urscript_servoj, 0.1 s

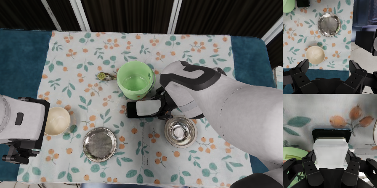R joints 7 28 5 -126 59 141 -1, 508 -62 35, -6 57 -82, -100 -9 0, 60. L joints 0 -41 1 -154 0 113 45, 333 251 318, 2 -1 -100, -100 0 -2, 85. Camera 257 -8 834, 36 0 -93, 4 -100 1
servoj([0.1183, 0.4918, 0.0786, -2.1935, 1.0316, 2.4595, -0.0205]) # right
rq_move(75) # right
servoj([-0.0085, -0.7225, 0.0183, -2.6800, 0.0005, 1.9807, 0.7862]) # left
rq_move(0) # left

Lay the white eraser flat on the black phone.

servoj([0.1179, 0.4873, 0.0770, -2.1954, 1.0308, 2.4571, -0.0154]) # right
rq_move(195) # right
